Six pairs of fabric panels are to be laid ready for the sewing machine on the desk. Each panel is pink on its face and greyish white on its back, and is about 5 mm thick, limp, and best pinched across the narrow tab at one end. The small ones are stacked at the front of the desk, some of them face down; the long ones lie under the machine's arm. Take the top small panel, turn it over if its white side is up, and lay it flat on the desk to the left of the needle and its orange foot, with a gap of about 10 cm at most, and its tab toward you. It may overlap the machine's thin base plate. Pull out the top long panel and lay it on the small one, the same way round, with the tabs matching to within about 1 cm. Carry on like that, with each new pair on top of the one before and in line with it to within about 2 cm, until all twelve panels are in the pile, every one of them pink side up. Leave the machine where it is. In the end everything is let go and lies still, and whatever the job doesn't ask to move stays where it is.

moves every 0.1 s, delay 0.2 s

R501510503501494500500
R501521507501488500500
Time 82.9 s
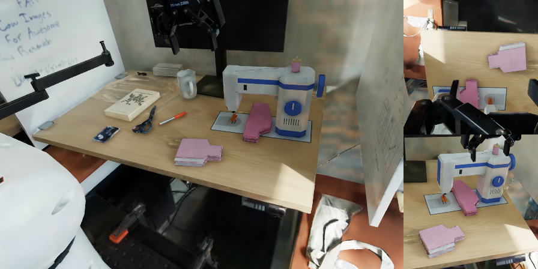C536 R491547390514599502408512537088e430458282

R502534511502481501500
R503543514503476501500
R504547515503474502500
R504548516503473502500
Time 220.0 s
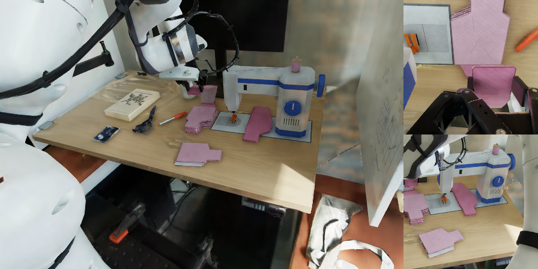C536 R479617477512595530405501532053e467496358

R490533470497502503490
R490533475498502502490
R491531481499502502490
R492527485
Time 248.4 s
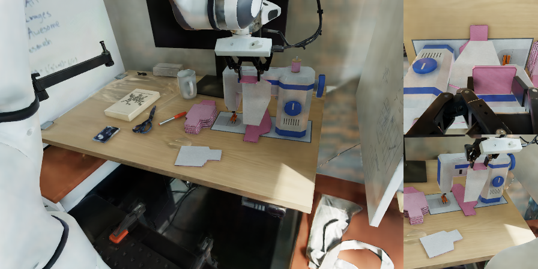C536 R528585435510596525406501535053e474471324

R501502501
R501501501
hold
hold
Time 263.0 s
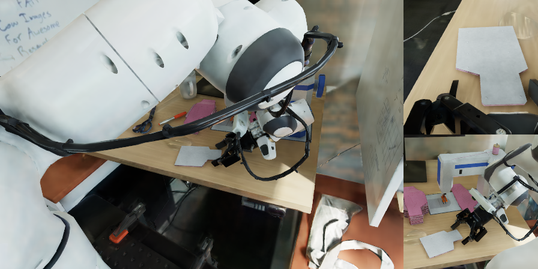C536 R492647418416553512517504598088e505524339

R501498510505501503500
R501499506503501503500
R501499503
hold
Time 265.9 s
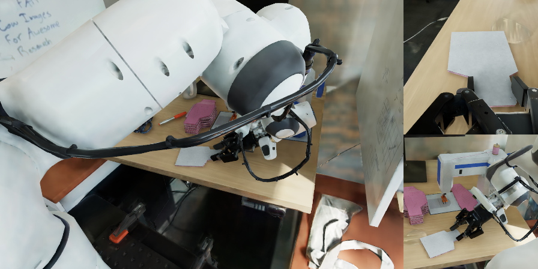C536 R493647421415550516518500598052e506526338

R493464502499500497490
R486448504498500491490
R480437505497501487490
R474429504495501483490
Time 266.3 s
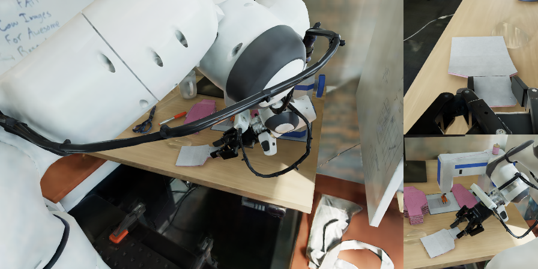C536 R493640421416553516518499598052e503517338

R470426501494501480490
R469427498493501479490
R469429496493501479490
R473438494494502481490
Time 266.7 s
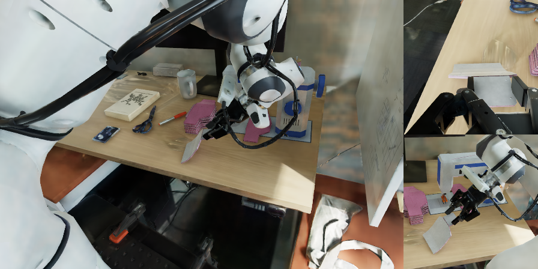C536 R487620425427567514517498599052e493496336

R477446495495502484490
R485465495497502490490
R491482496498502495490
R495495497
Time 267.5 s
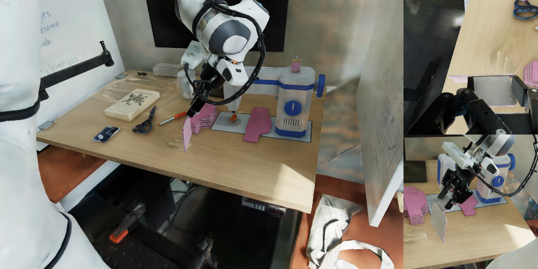C536 R479602422443582510517500599052e474474330

R499499506
R498499506
R499499505
R499499505
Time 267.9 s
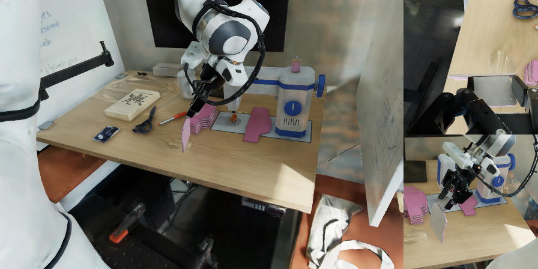C536 R479602422443581510518500598052e475475330

R500500503
hold
hold
hold
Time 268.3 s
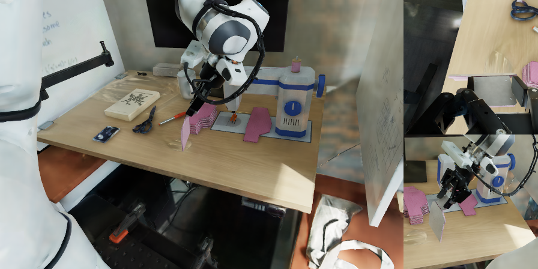C536 R479602424442581511519500598052e475475330

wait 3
R499499504499495496490
R499498508499490492490
R498498514498485487490
R497499518497481484490
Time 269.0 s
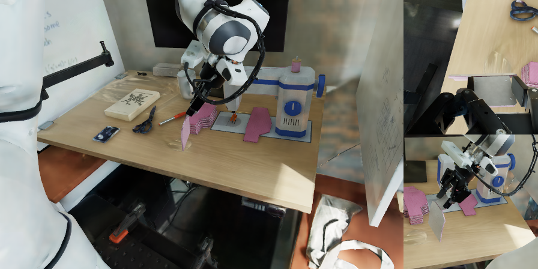C536 R479601425444582510516499599052e475475331

R497499521498479483490
R498500521499479482490
R501501520500479482490
R504502520500479482490
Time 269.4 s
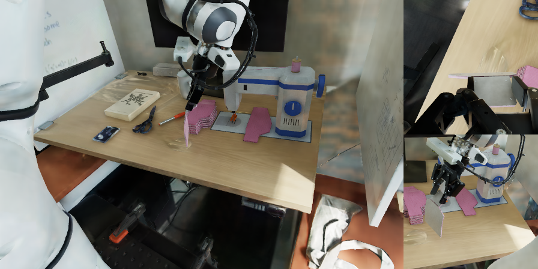C536 R476600431456590500496498600052e472476335

R505502521502479481490
R505502522503479481490
R505502523504479481490
R504501523505478481490
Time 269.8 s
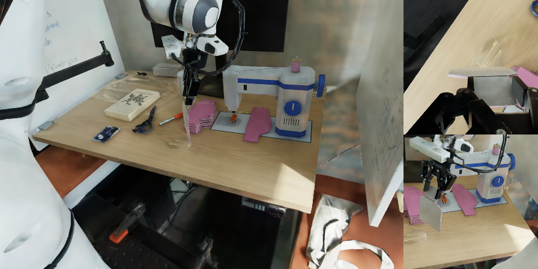C536 R476599437473596494474499597052e468476339

R504501523506478482490
R504500523507478482490
R505500524509477483490
R505499524509476483490
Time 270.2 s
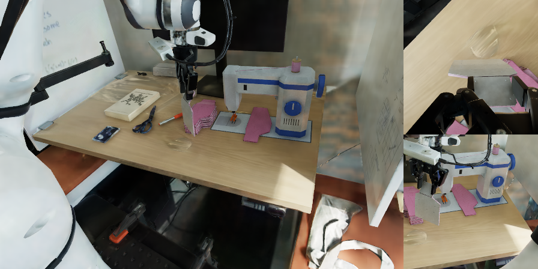C536 R475599444491600496456500590052e464477341

R506500526510475484490
R507502528510475484490
R509504534511475485490
R511505539512475486490
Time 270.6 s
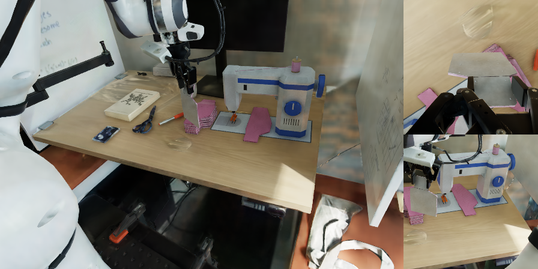C536 R475598451505600505440499580052e462477343

R513506544512476487490
R515506547511477488490
R514506543509480490490
R514506546509481490490
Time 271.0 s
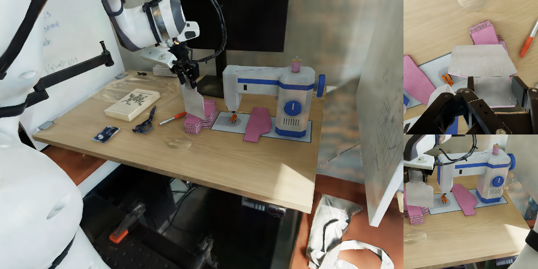C536 R477599462514597519425498566052e461479346

R514506549510480490490
R513506548509481491490
R513507550510481491490
R514507552511481491490
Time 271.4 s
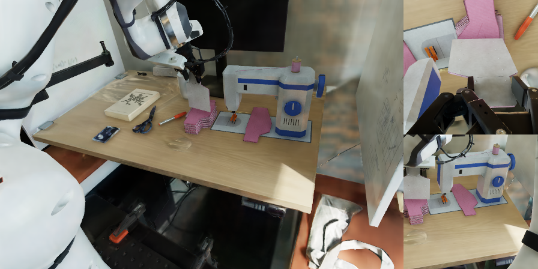C536 R481600476517593533415498552052e464486352

R512506547510482492490
R503514522506487493490
R495521498504491494490
R489525480502493495490
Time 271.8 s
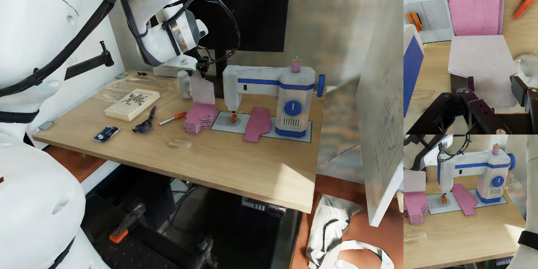C536 R484602487516589543409497541052e466492356

R485528470501495496490
R483528464500496497490
R483528460500497497490
R487518467500498498490
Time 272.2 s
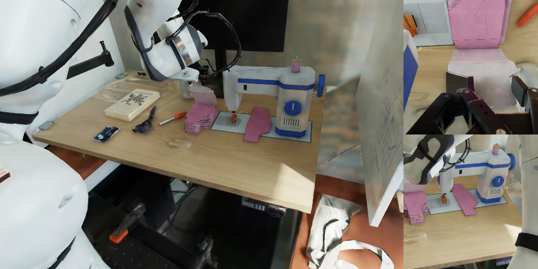C536 R482610483516587546407498537052e465494358

R488518468500498498490
R489516471500498498490
R490517472500498497490
R490516475500498498490
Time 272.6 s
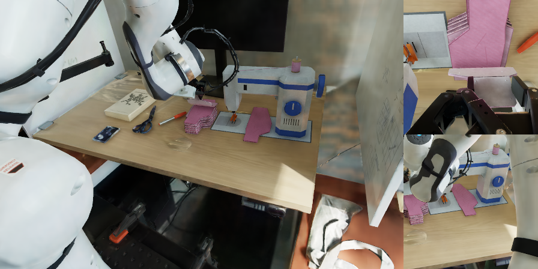C536 R479620475516588545407498537052e461495360

R492511481500497498490
R493511486501497498490
R495510489501497499490
R496511491501497499490
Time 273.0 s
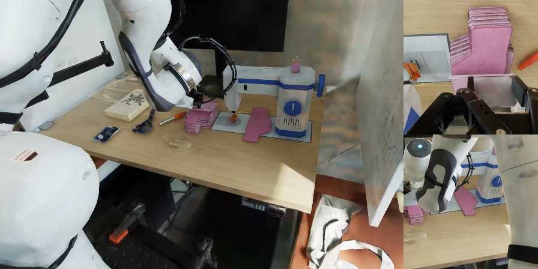C536 R477626468517588545407499537052e455495362

R496510492500497499490
R496508493500497499490
R496507494501497499490
R496507494501497499490
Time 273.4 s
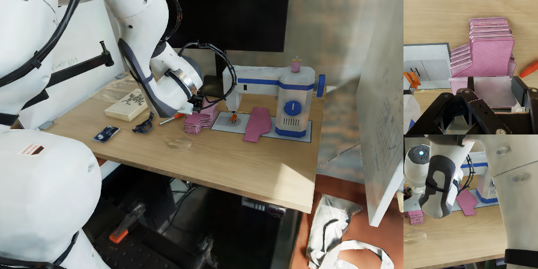C536 R476629466517588545407499537052e452497363

R496507494501497498490
R496504495500497499490
R497501496
R498498497
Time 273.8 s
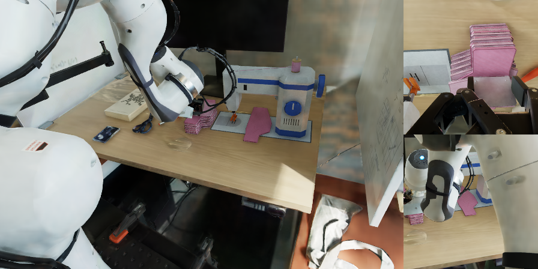C536 R476632465517587545407500537052e450498365

R498497497
R498497497
R498497497
R499497497
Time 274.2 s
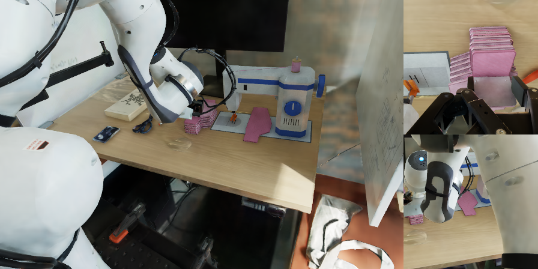C536 R476632465517587545407500537052e450499365

R499498497
R500498497
R500498498
R499498499
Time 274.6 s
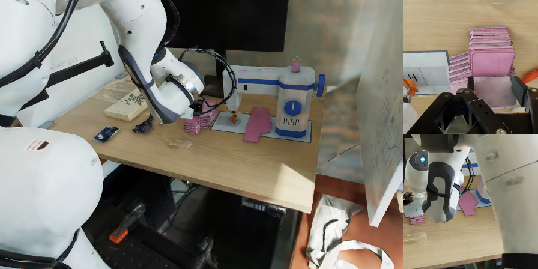C536 R475632465517587546406499535052e450498365

R499498499
R499498499
hold
hold
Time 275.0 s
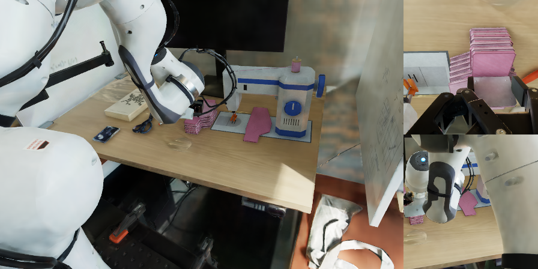C536 R475632465516587546406500534052e450498365

hold
hold
hold
hold
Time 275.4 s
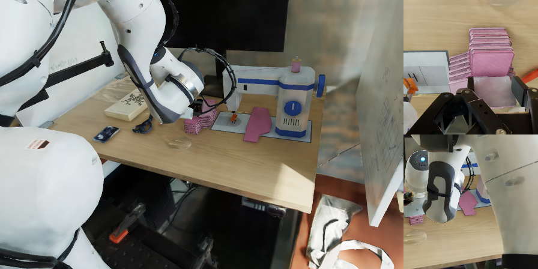C536 R475632465517587546406500534052e449498365

R501500501500501499536
R501499501500501499536
R500499501500500500535
R499499501500500500526
R501486493500500500516
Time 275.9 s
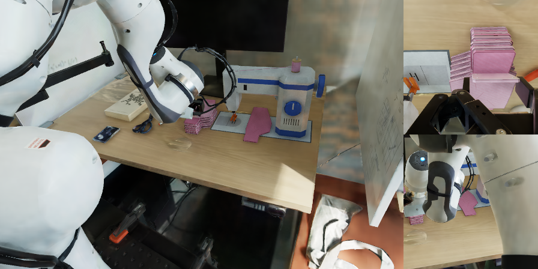C536 R475631465517587546406500534072e449497364

R502473486499500501507
R515472478498500501500
R527476471496500501500
R536483468494499501500
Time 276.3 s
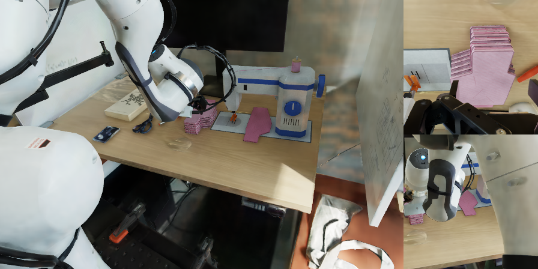C536 R475628464517587546406499535088e450495363

R540491468493499501500
R540496469493498501500
R539498472494498501500
R538503475494498502500
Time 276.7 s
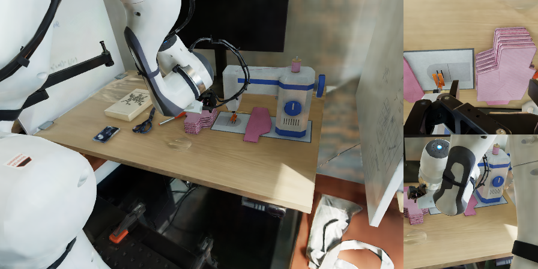C536 R488623454516589542407499537088e462489354

R538507479494499502500
R538509481494499502500
R539515486494499502500
R538521490494498503500
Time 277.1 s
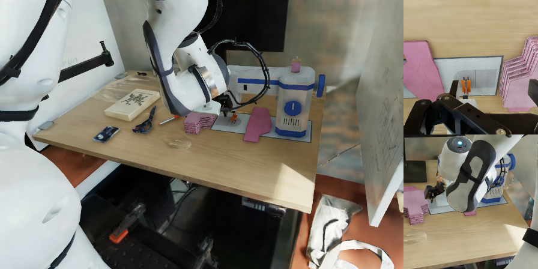C536 R501624446515592537407500537088e474488348

R538525494495498503500
R540529499496499503500
R542531502496499503500
R541532504496499503500
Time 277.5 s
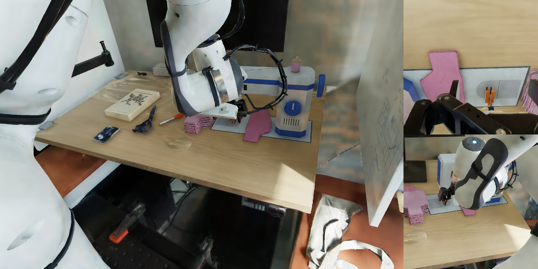C536 R512629440514594531407501537088e483491344

R538531506497499503500
R534529508498499503500
R529526509499499503500
R524523510
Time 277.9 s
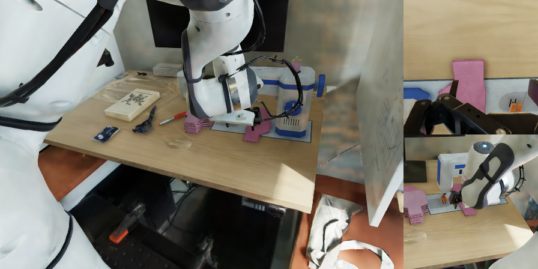C536 R521636438513595527407502537088e489497343

R519518510499499502500
R514516511
R510514511
R508514511
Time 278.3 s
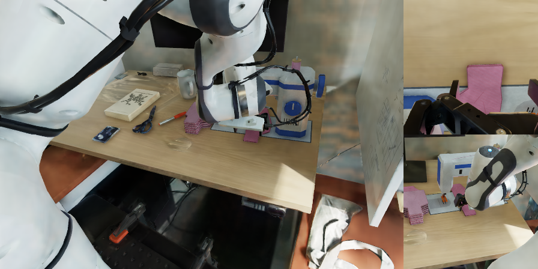C536 R527642438512596526407502537088e493503343

R507514511
R507514510
R508514510
R507513510
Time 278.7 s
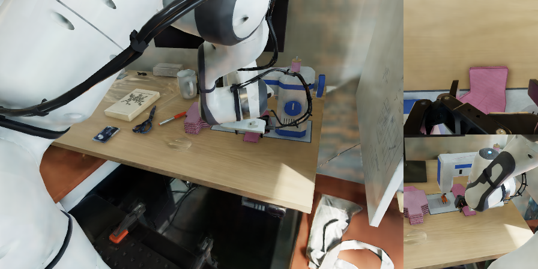C536 R528645438511596526407501537088e495506344

R507510509
R506507509
R506505508
R506504508
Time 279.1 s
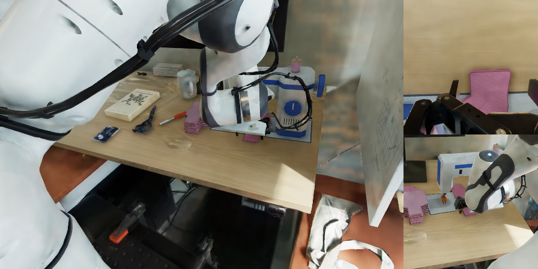C536 R529647439511596526407501537088e495508345

R506504508
R505504507
R502504505
R501503503
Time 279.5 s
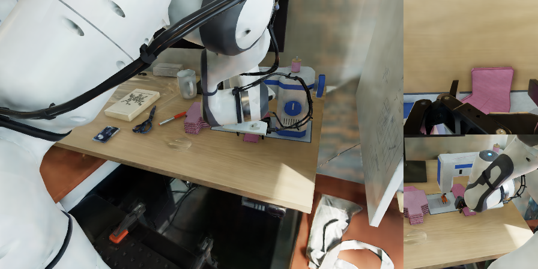C536 R530648440511596526407501537088e495509345

hold
hold
R500498499
R500498498
